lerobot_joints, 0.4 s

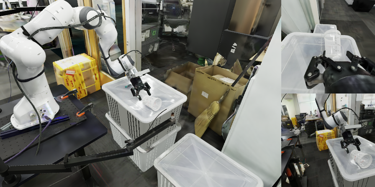R joints 9 61 -10 -94 -58 130 -38, 598 -154 57, -3 -76 -65, -100 1 4, 88. Camera -122 -879 792, 56 61 -56, 74 -67 1
{"j1.pos": 9.2, "j2.pos": 61.3, "j3.pos": -10.3, "j4.pos": -94.3, "j5.pos": -58.3, "j6.pos": 130.4, "j7.pos": -38.5, "grip.pos": 99}

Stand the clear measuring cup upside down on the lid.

{"j1.pos": 7.7, "j2.pos": 66.2, "j3.pos": -11.2, "j4.pos": -89.8, "j5.pos": -59.3, "j6.pos": 133.4, "j7.pos": -36.8, "grip.pos": 100}
